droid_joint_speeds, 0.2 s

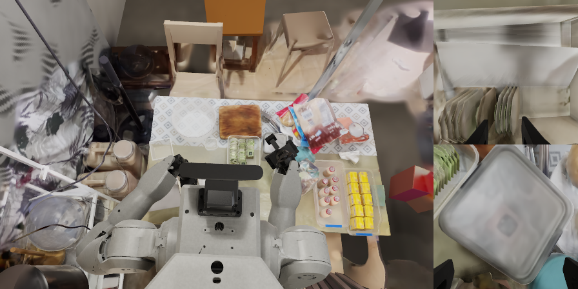R joints 16 1 -6 127 74 -45 73, 444 -255 145, 55 0 -83, 51 -79 34, 89. L joints -7 38 -27 -122 -43 54 88, 312 126 66, -10 -29 -95, -96 -22 16, 27. Camera -33 -4 1369, 38 2 -93, 4 -100 -1

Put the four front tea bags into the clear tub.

[0.00, 0.00, 0.00, 0.00, 0.00, 0.00, 0.00, 0.01, -0.05, -0.03, 0.00, 0.04, 0.01, -0.05, -0.08, 0.70]
